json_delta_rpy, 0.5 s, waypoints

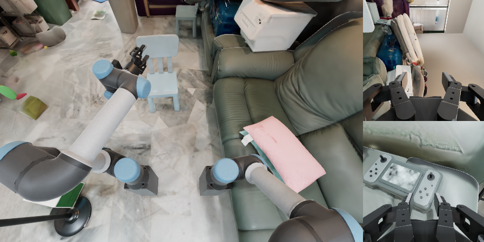R -720 -552 530, -62 -20 -76, -37 93 5, 35. L 519 161 954, 90 -42 11, -11 2 99, 58. Camera -181 -29 1494, 49 1 -87, 1 -100 0

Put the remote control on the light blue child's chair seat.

{"right": {"position": {"x": -38.4, "y": -2.5, "z": -0.2}, "rotation": {"roll": 2.7, "pitch": 1.7, "yaw": 0.0}, "grip": 0.42}, "left": {"position": {"x": 0.0, "y": 0.1, "z": 0.0}}}
